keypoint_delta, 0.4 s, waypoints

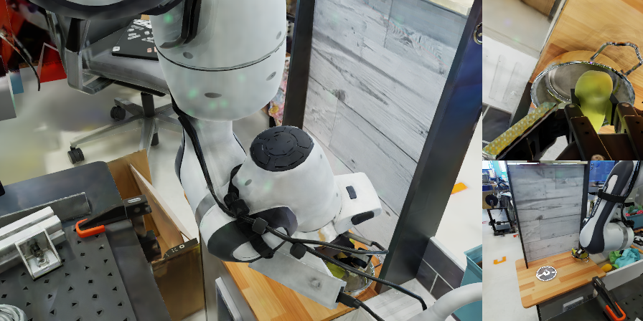R 163 611 505, 35 90 26, -78 13 61, 25. Camera 640, 0 61 79, 100 0 0

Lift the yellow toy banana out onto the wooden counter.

R483455498487500514526495485
